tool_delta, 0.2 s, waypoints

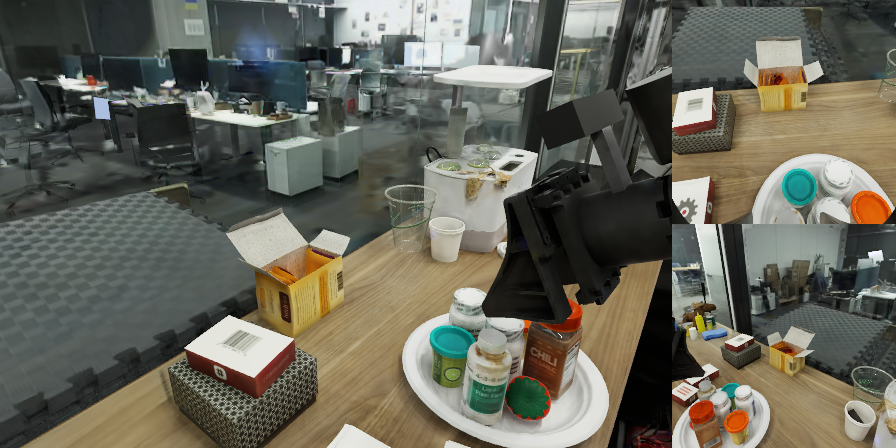R 158 223 345, -61 50 61, 71 0 71, 57. Camera 374, -1 39 92, 100 1 0

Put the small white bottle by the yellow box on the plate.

R499504454500498500517
